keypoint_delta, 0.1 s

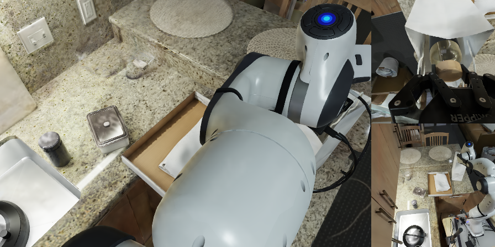R 329 549 481, 37 88 31, -65 1 76, 50. Camera 804, 0 80 60, 100 0 0

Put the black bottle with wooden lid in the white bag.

R500516494476498534528497474
